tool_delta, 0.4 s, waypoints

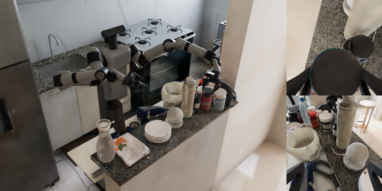R 4 877 1405, 90 34 27, 29 -1 -96, 89. L 405 985 1486, -41 77 -49, -79 -3 62, 64. Camera 1284, 0 56 83, 100 0 0

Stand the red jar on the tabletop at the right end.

R500500500 L594531390503501501459
